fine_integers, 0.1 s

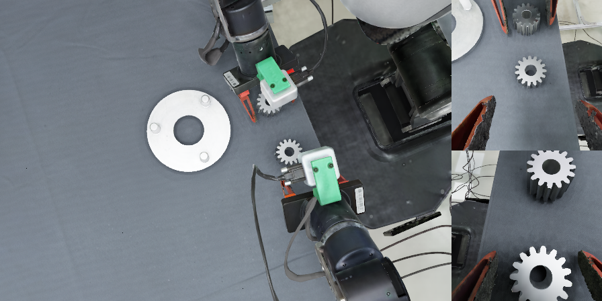R 144 -20 20, -5 64 -76, 100 8 0, 61. L 152 120 88, -8 -64 -77, -99 13 0, 61. Camera 294 153 823, -6 -16 -99, -93 38 0
14390,-1960,1976,-17287,-18790,-6335,6135,15206,11982,8795,16844,-19179,6112,6094

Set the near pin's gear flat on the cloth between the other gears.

14446,-2248,2241,-17478,-18787,-6253,6256,15191,11965,8773,16837,-19180,6108,6188
